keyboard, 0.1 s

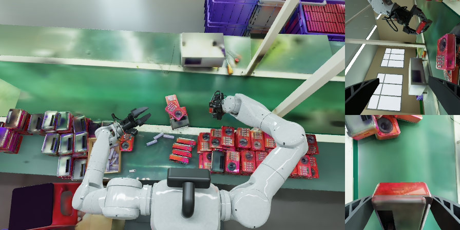R 260 1181 531, -26 90 35, 8 -34 94, 72. L -122 1094 462, 84 -4 55, 7 100 -3, 89. Camera 1315, 1 93 38, 100 -1 0

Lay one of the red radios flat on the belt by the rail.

R> d19 f16 s3 k4 e1 l6 x40 L> r1 w1
